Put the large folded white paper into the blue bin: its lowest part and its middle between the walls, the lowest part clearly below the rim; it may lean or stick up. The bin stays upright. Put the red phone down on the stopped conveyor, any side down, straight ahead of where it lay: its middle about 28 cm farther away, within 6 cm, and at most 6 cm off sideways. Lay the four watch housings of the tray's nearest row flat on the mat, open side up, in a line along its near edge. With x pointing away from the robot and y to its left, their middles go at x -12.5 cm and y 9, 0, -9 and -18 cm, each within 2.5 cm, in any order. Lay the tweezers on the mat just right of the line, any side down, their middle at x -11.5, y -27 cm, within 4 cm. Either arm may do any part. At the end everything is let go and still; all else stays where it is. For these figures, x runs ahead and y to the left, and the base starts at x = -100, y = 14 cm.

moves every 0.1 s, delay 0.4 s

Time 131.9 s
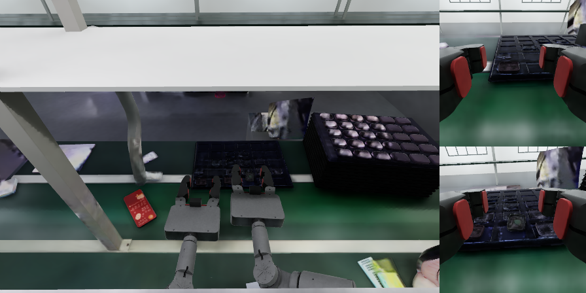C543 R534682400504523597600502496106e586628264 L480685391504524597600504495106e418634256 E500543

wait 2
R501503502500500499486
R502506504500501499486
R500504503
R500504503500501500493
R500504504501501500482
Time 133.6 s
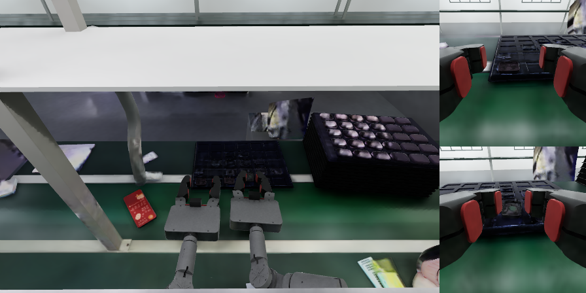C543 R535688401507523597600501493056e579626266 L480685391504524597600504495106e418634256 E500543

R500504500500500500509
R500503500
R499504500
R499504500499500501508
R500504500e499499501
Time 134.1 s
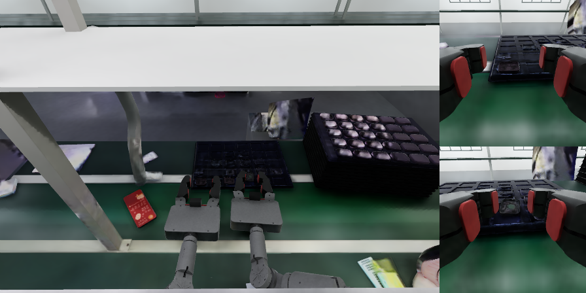C543 R537689402508523597600500492064e577625266 L480685391504524597600504495106e418634256 E500543

R500503500
R501502500500500500511
hold
hold
hold
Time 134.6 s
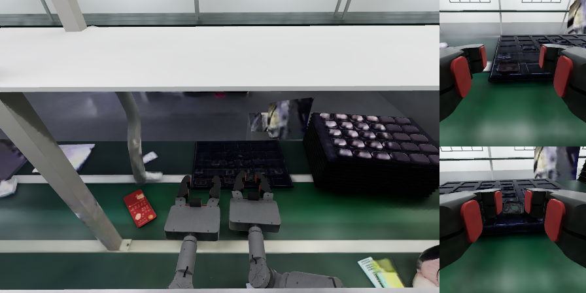C543 R535690402507523597600500493062e576624266 L480685391504524597600504495106e418634256 E500543

hold
hold
hold
hold
hold
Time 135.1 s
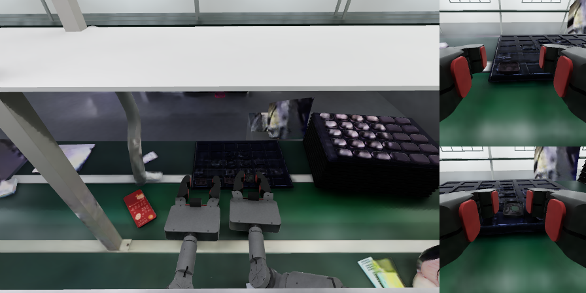C543 R535690402507522597600500493062e575624266 L480685391504524597600504495106e418634256 E500543

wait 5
R500501499500500501460
R501502499500500501460
R501503500499500500489
R501502502499500500480
R501502502
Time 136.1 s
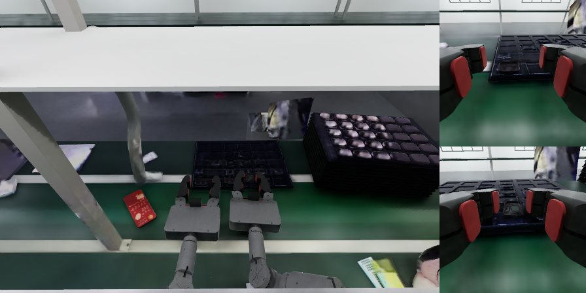C543 R535689402507522597600502493009e575624266 L480685391504524597600504495106e418634256 E500543

R500499503
R501497503
R501495503
R501492502
R500489500e510498510
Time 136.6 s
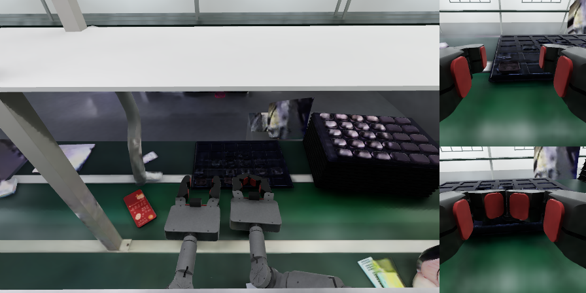C543 R535690403507523597600501493002e577624267 L480685391504524597600504495106e418634256 E500543

R501483500e515498513
R503479501
R500487500
R502497500
hold
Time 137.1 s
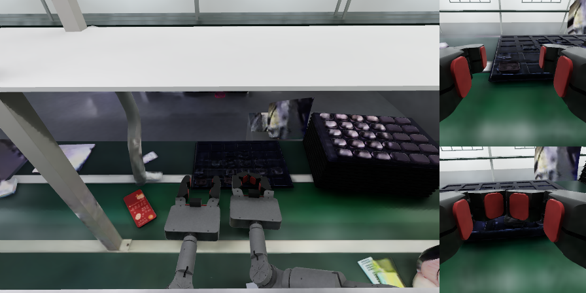C543 R535687403506524597600502493002e580624269 L480685391504524597600504495106e418634256 E500543

hold
hold
hold
R499500498500500500540
R499500496500500500540
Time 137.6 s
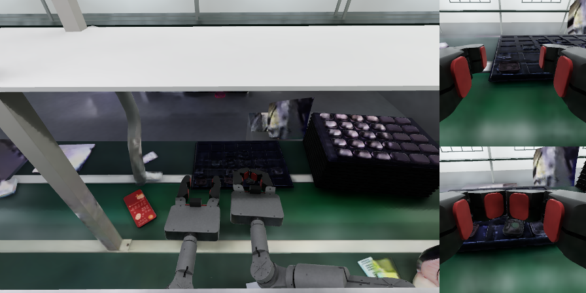C543 R536682403507523597600501493002e585624272 L480685391504524597600504495106e418634256 E500543

R499500495500500500540
R499500496500500500540
R500501496500500500540
R500501496500500500533
R500501496500500500536
R499500496500500500509
R499500496
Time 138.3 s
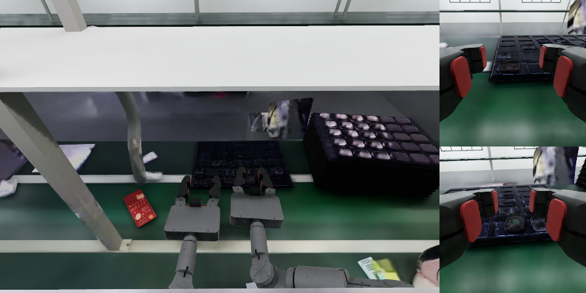C543 R535683401507524597600502493082e585625271 L480685391504524597600504495106e418634256 E500543

R499500496
R500500495
R500501495
R500501497e498498503
Re498497504
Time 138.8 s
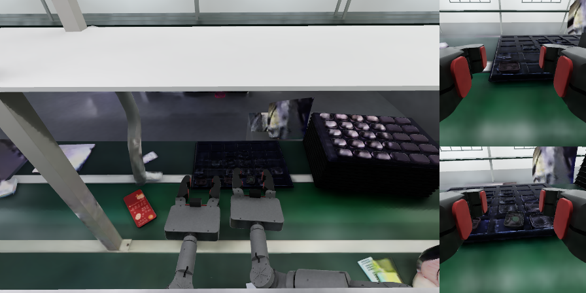C543 R535683399507524597600502492106e585625270 L480685391504524597600504495106e418634256 E500543

hold
hold
hold
hold
hold
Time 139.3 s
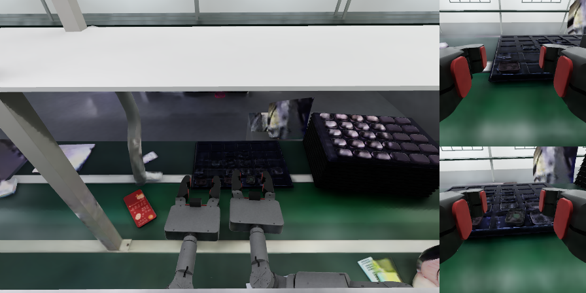C543 R535683397507524597600501493106e585625271 L480685391504524597600504495106e418634256 E500543

R498498499e498499501
R492496498502499501500e498497505
R485494496503497502500e498494510
R484495494502496503500e500492514
R487498492502496502500e501490516
R495503491502497500500e499490516
R505508491501498498500e500490515
R512508494501498497500e502491514
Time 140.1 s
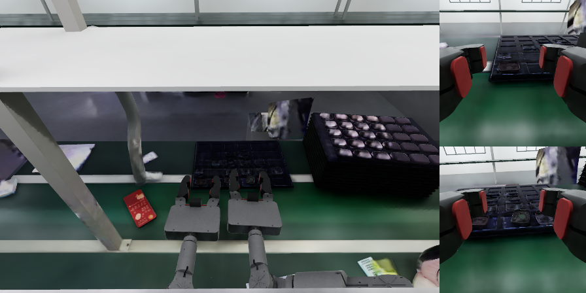C543 R529681395502521598600505497106e585623274 L480685391504524597600504495106e418634256 E500543

R515507496e503493511
R511504499501500498500e501496506
R505501500e499498502
hold
hold
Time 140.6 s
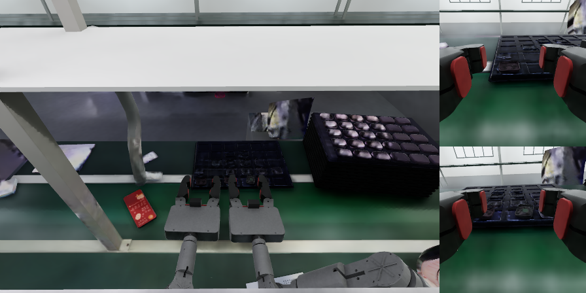C543 R531685391498519598600503501106e585619281 L480685391504524597600504495106e418634256 E500543

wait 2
R498504501500500501488
R497507502500500501488
R497507502500500500494
R496508501499500500490
R498508502499500500479
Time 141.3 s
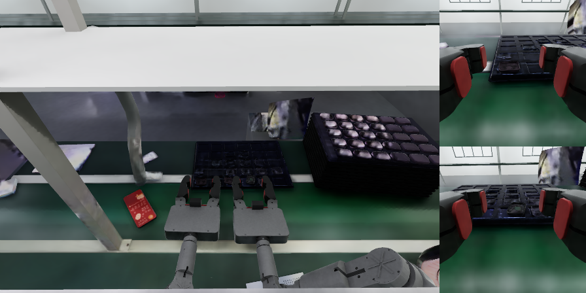C543 R534685392500518598600501500086e584618281 L480685391504524597600504495106e418634256 E500543

R500506504500499500486
R501505504500499500522
R501503502
R501501503
R500501505
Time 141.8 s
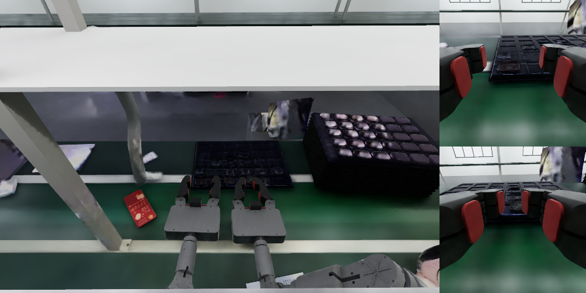C543 R532689393499519598600502501068e582619279 L480685391504524597600504495106e418634256 E500543

R500500506500500500493e498502496
R500500505
R500501504500500500512
R501500504
R500500504500500500507
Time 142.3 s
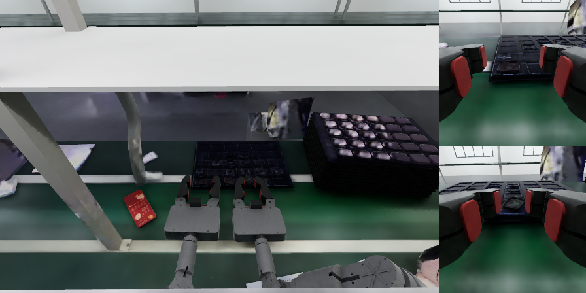C543 R533690396499519598600502501046e582620279 L480685391504524597600504495106e418634256 E500543

R500500504
R500500504
R500500502500500500508
R500501502500500500505
R500502503
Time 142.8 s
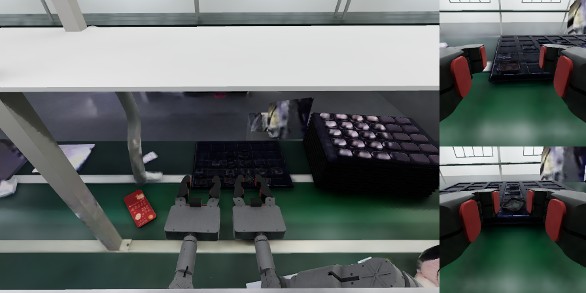C543 R533691398499519598600501501055e581620278 L480685391504524597600504495106e418634256 E500543

R499501504500500500508
R499502503500500500505
R500502503
R500501501500500500505
hold
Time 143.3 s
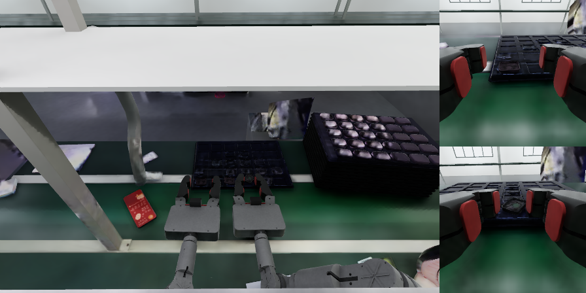C543 R533691400499518598600501501062e580620277 L480685391504524597600504495106e418634256 E500543

hold
R500501500500500500506
hold
hold
hold
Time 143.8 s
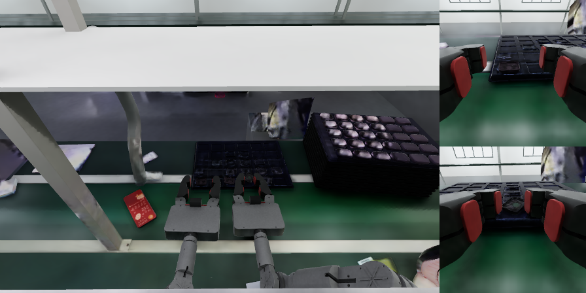C543 R533691400499518598600501501062e579620276 L480685391504524597600504495106e418634256 E500543

hold
hold
hold
hold
hold
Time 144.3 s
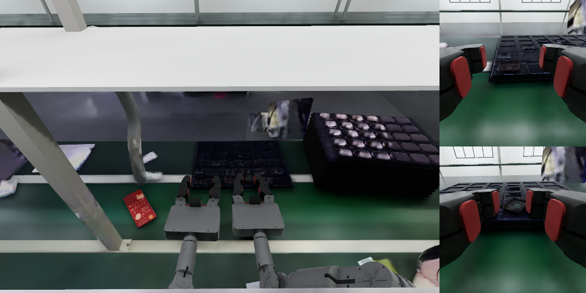C543 R533691400499518598600501501060e579620276 L480685391504524597600504495106e418634256 E500543

hold
hold
hold
hold
hold
